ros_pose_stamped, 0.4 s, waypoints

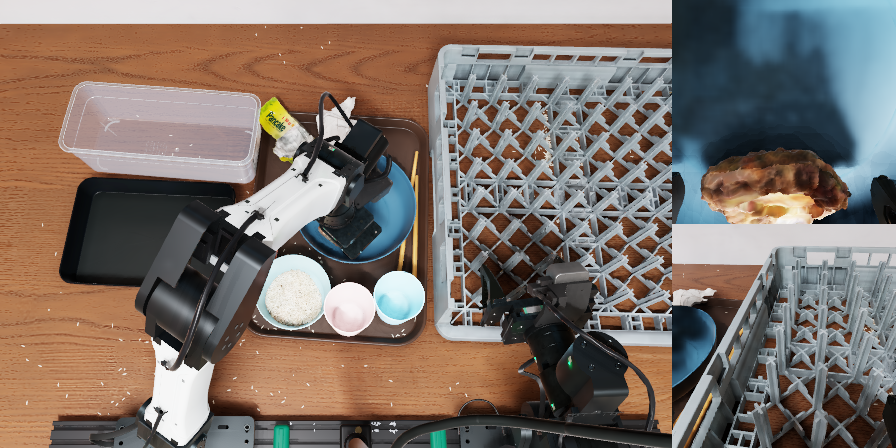R 221 -224 169, 95 13 -30, 13 -99 -4, 98. L 332 24 35, 6 -5 -100, -72 -70 0, 87. Camera 16 29 913, 34 0 -94, 0 -100 0
right_pose: {position: {x: 0.2209, y: -0.2239, z: 0.1690}, orientation: {x: -0.804, y: -0.038, z: -0.591, w: 0.055}}
right_gripper: {position: 0.0976}
left_pose: {position: {x: 0.3321, y: 0.0238, z: 0.0348}, orientation: {x: 0.920, y: -0.389, z: 0.036, w: 0.014}}
left_gripper: {position: 0.0867}

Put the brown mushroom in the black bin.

right_pose: {position: {x: 0.2209, y: -0.2239, z: 0.1692}, orientation: {x: -0.804, y: -0.038, z: -0.591, w: 0.055}}
left_pose: {position: {x: 0.3258, y: 0.0278, z: 0.0249}, orientation: {x: 0.921, y: -0.389, z: 0.030, w: 0.015}}
left_gripper: {position: 0.0472}
